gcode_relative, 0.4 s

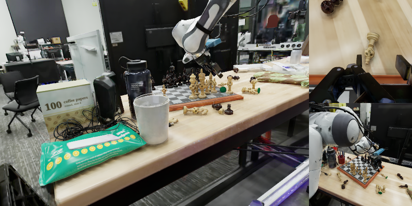R 588 -202 69, -20 -63 -76, -95 30 0, 56. Camera -70 576 275, 82 -47 -33, -52 -85 -8

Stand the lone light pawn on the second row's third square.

G91 G1 X0.3 Y0.6 Z-0.3 A0.1 B-0.2 C0.4 S55.6
